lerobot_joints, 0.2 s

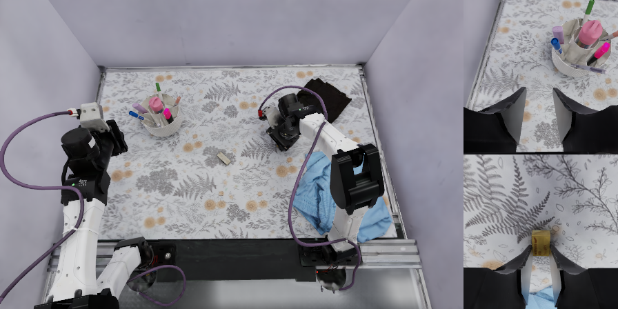R joints 17 117 84 -44 -10 -29, 384 -179 17, 16 21 -96, 73 -68 -3, 21. L joints 10 61 52 -17 0 0, 340 364 218, 88 15 -45, 17 -99 1, 37. Camera 4 9 896, 37 0 -93, -1 -100 -1
{"right_j1.pos": 16.7, "right_j2.pos": 117.5, "right_j3.pos": 84.4, "right_j4.pos": -44.3, "right_j5.pos": -9.5, "right_j6.pos": -29.0, "right_grip.pos": 23, "left_j1.pos": 9.6, "left_j2.pos": 60.9, "left_j3.pos": 51.6, "left_j4.pos": -17.3, "left_j5.pos": 0.0, "left_j6.pos": -0.1, "left_grip.pos": 40}

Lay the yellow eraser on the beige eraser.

{"right_j1.pos": 16.8, "right_j2.pos": 117.5, "right_j3.pos": 85.2, "right_j4.pos": -44.9, "right_j5.pos": -9.5, "right_j6.pos": -28.8, "right_grip.pos": 0, "left_j1.pos": 9.6, "left_j2.pos": 60.9, "left_j3.pos": 51.6, "left_j4.pos": -17.3, "left_j5.pos": 0.0, "left_j6.pos": -0.1, "left_grip.pos": 40}
